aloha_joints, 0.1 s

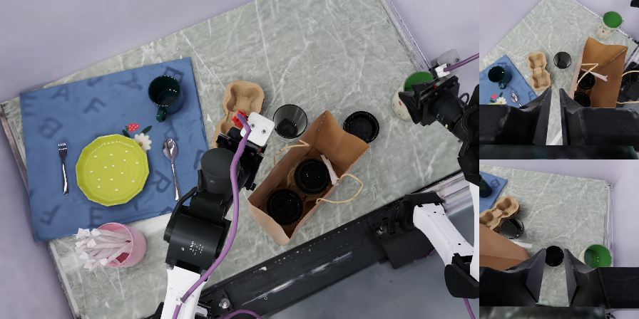R joints -18 51 75 -52 -23 -12, 246 -323 349, 89 13 -43, 14 -99 0, 30. L joints -43 92 131 -69 8 4, 255 36 444, 53 -69 -49, -79 -61 1, 16. Camera 66 139 1309, 20 -8 -98, -42 -91 -1
[-0.748, 1.600, 2.280, -1.207, 0.145, 0.068, 0.18, -0.323, 0.899, 1.310, -0.912, -0.408, -0.205, 0.35]

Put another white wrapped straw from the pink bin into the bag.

[-0.750, 1.605, 2.281, -1.205, 0.144, 0.067, 0.18, -0.323, 0.899, 1.310, -0.912, -0.408, -0.205, 0.35]
